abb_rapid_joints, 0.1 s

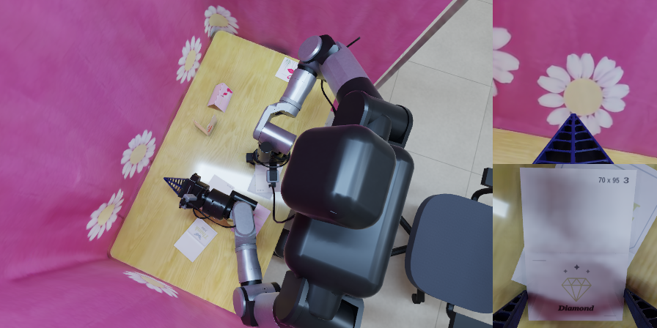R joints -40 -55 72 -126 -46 73 -122, 184 -135 13, -7 17 -98, 92 39 0, 95. L joints -24 23 -59 -87 -76 56 -36, 487 54 156, 99 -10 3, -11 -94 31, 0. Camera 185 85 1193, 6 -16 -99, -94 -33 -1
T_ROB_R: MoveAbsJ [-40.2,-54.7,72.4,-126.1,-45.8,73.5,-121.6], vmax, fine, tool0;
T_ROB_R: g_MoveTo 94.9;
T_ROB_L: MoveAbsJ [-23.7,22.5,-58.8,-87.2,-76.2,56.3,-35.8], vmax, fine, tool0;
T_ROB_L: g_MoveTo 0.0;

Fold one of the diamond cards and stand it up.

T_ROB_R: MoveAbsJ [-40.8,-55.1,72.0,-126.7,-46.7,73.9,-121.5], vmax, fine, tool0;
T_ROB_R: g_MoveTo 82.7;
